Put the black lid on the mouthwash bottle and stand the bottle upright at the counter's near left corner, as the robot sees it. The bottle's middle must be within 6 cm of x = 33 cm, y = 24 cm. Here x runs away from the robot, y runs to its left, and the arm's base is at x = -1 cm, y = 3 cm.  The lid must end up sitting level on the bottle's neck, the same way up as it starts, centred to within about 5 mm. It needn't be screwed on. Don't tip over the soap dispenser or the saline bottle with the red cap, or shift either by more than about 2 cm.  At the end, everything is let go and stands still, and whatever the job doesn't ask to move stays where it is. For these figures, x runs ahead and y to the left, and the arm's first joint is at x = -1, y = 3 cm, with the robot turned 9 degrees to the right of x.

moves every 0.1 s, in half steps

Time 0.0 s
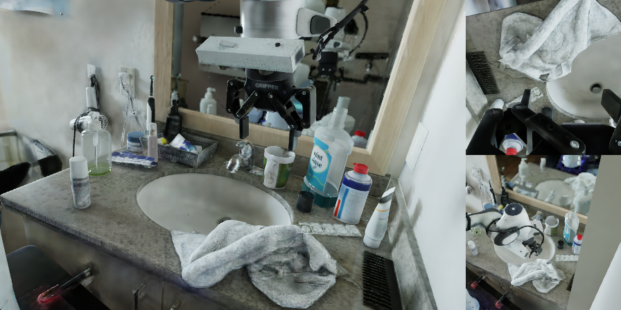C522 R521540366514599510416506555088e419450287

R515494519502502499482
R529490537502504499482
R547482559507506496485
R560478580509510496494
R568478590510512495500
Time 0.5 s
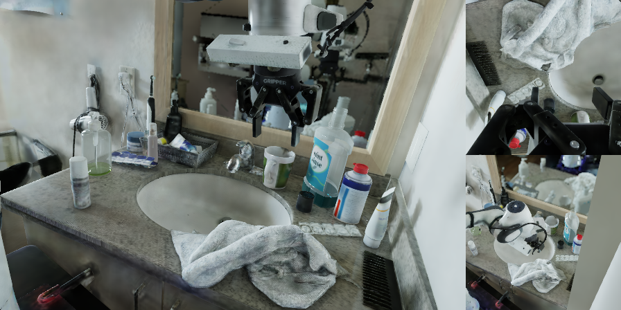C522 R526538372516598512417507556070e423449291

R570478595512514495500
R572478596512514493500
R572476596514516494500
R556482574511512497500
R556482574511514497500
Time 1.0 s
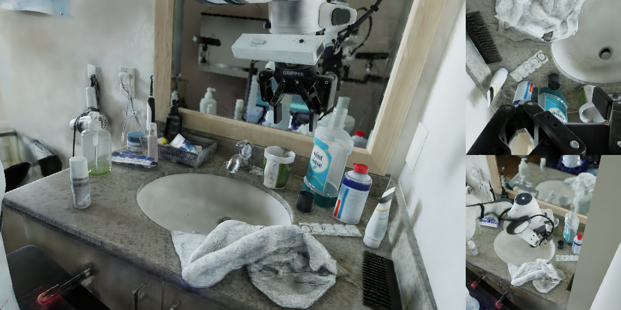C522 R536534385521596517421506561070e430447300

R559480577512514495500
R565476585515516492500
R552480571512512495500
R554482574512514495500
R557480577514514496500
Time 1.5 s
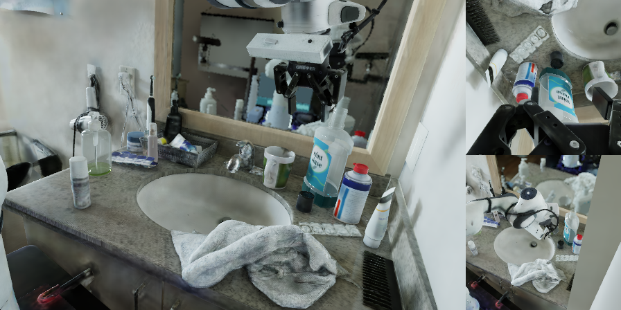C522 R545531396527594522426505567070e437447309

R564476587516516494500
R552482571512512495500
R556482574512512495500
R558482579512512495500
R564478587514514494500
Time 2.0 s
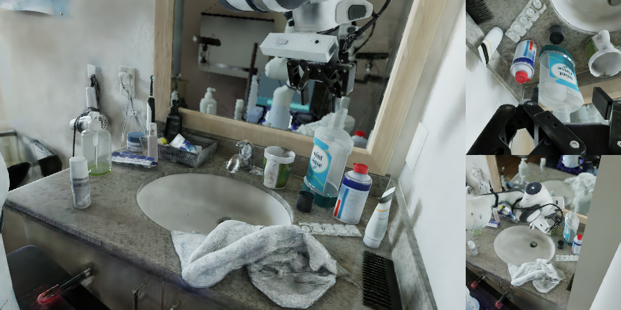C522 R554527408532591527431503572070e442448317

R554482574509510496500
R552484571509510496500
R551484569507508498500
R550482566507508498500
R545484561506506500500
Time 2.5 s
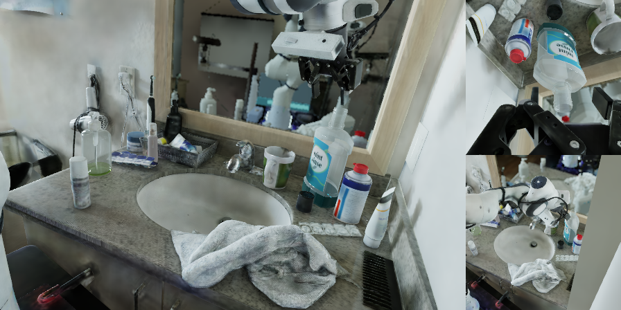C522 R562525418535589529434502575070e448450325

R538488555506506500500
R528492541
R523494536
R518494530
R516492530
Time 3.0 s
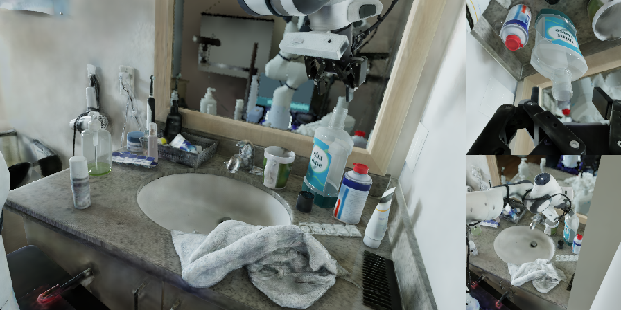C522 R567524423537588530435501576070e451452330

R515492527
R513494527
R513494527
R510496524
R505498518
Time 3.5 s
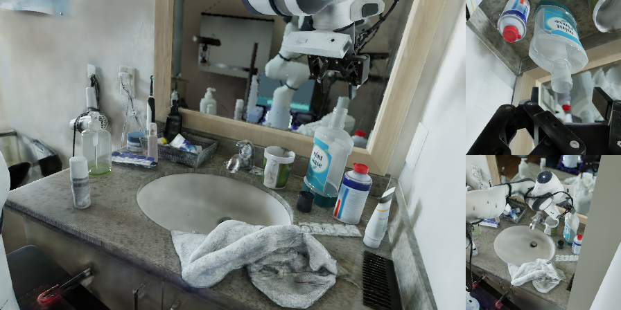C522 R569523426538587531435501576070e453453332

R502500513
R499500510
R498500508
R496498507
R498498506
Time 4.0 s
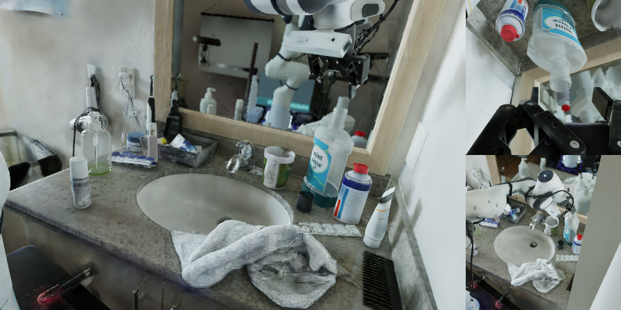C522 R570523427537588530435501576070e454454333

R499500504
hold
hold
hold
hold
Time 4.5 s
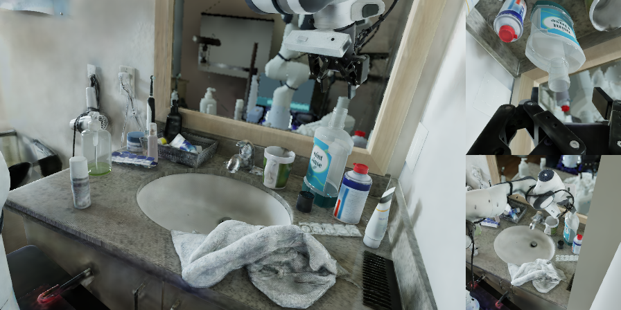C522 R569523428536588530436500577070e454454334

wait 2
R507516504
R514534510
R523550515
R528554518
R532550520
R532540520502498494500
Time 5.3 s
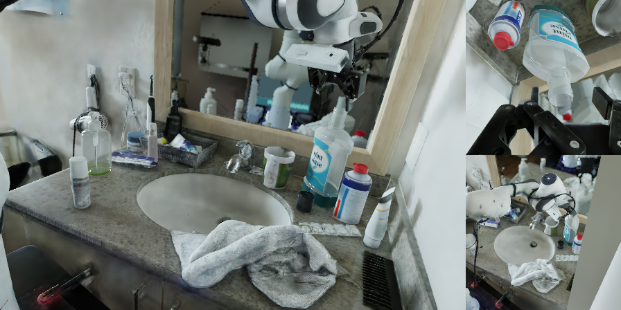C522 R571531430534590529437499577070e457456338

R529528517502496494500
R525520515502496494500
R523514513502496492500
R521514512504496493500
R522514511504494493500
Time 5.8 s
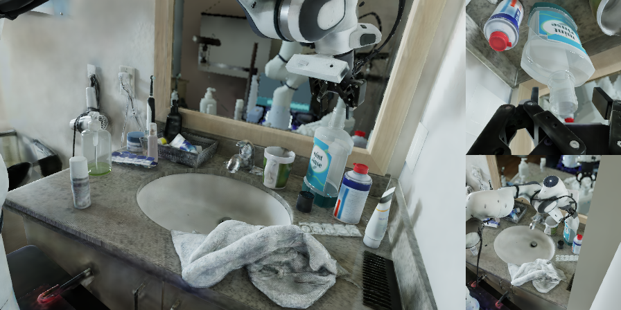C522 R573536432534590528437499578070e459459341

R520514510504494495500
R521512508502494494500
R517506507502494492500
R515502506502494492500
R513498506502494492500
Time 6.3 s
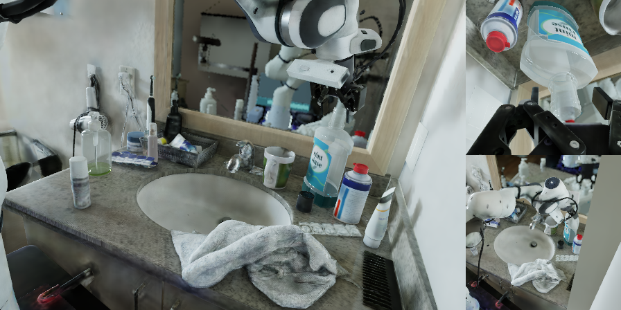C522 R574538432534590529437499578070e460460342

R512496503502494494500
R512496503502494494500
R512498503502494494500
R510500503502496494500
R508500502
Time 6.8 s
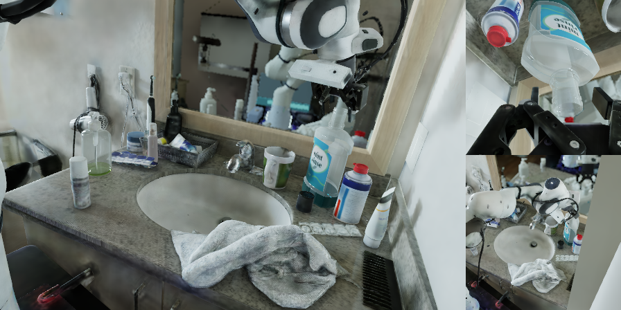C522 R576538433535589530436500577070e461460342

hold
hold
hold
hold
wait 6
R496500499500500500460
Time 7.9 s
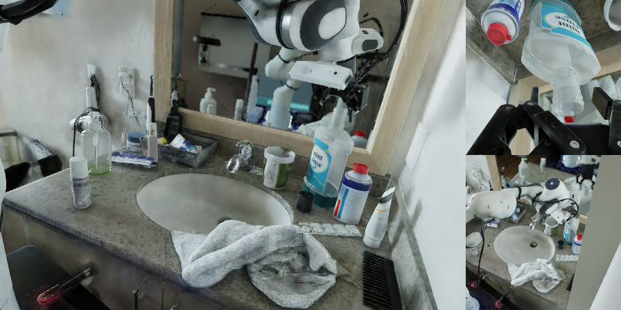C522 R576538433536588530435500576068e461460342

R496500499500500500460
R496500499500500500460
R497500497500500500460
R497500497500500500460
R497500497500500500461
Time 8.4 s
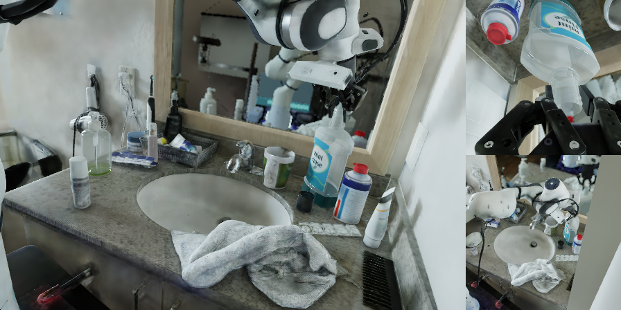C522 R576538433536588530435500576038e461460342

R497500497500500500462
R497500497500500500462
R497500497500500500462
hold
hold
hold
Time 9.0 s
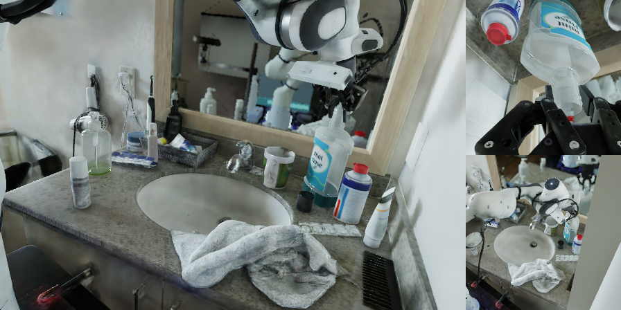C522 R576538433536588530435500576038e461460342

hold
R498476499
R498452499
R498404499
R498362499
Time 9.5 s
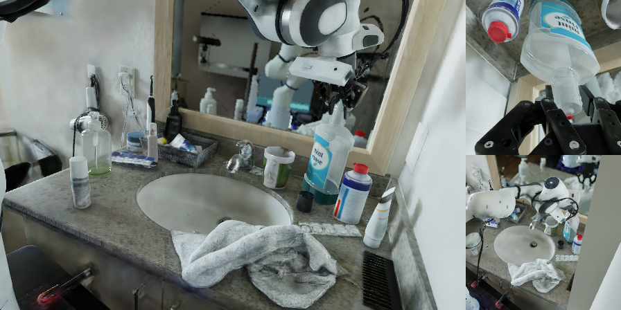C522 R575533433536588531435499576038e460459340

R496328499
R497312497
R479318492
R463330489494504498490
R431356486494502498490
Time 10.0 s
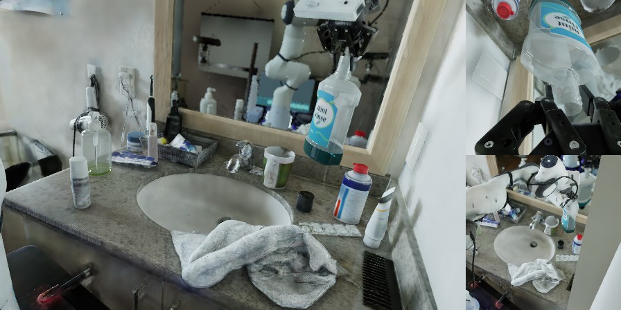C522 R570503432534588533433498574038e455455334

R404374487494500498490
R394408486494498498490
R393434482494496498490
R397458476496498501490
R422474475
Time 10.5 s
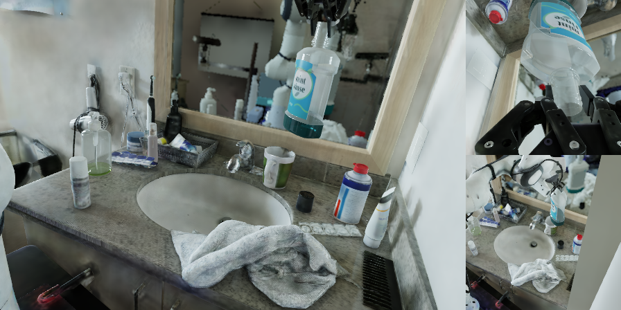C522 R552489432533588535429498570038e446450326

R422482473496500499490
R420484473496498499490
R410484474496496499490
R426482476
R422482475497498497490
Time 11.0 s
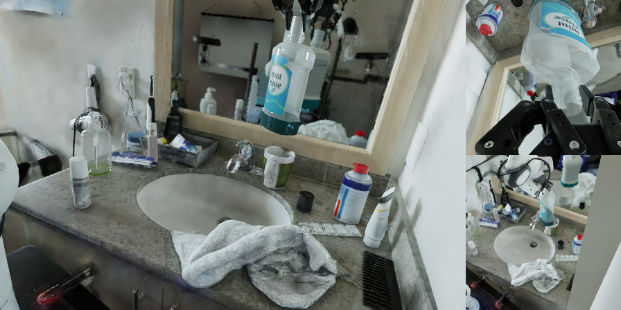C522 R538488430530588536425498566038e439447318

R420482475497498497490
R412484474499496498490
R428484477
R426482476499498498490
R426482476499498496490
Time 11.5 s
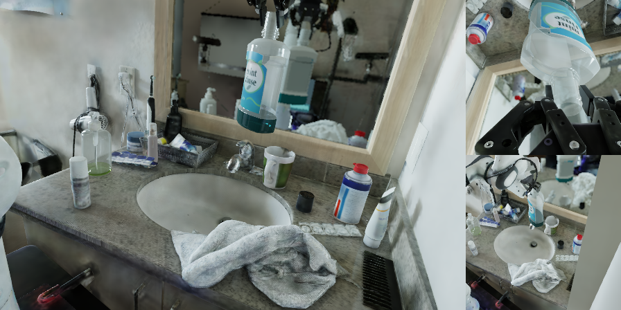C522 R521488428527589538421498561038e432446308

R417480478499496496490
R433480481
R429480478499496496490
R428480477499496498490
R419480477499494498490
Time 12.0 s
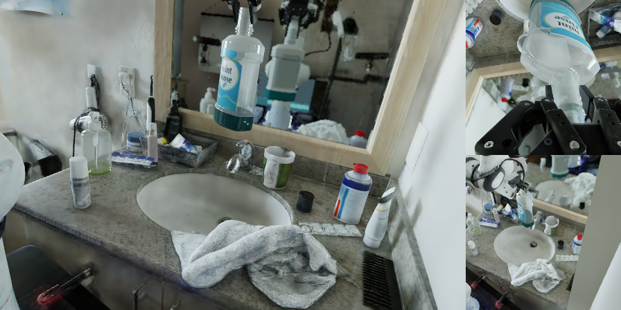C522 R506488426525588539416499555038e426447299

R433478479
R431478478499496498490
R427478479501496498490
R417478478501494498490
R433478481
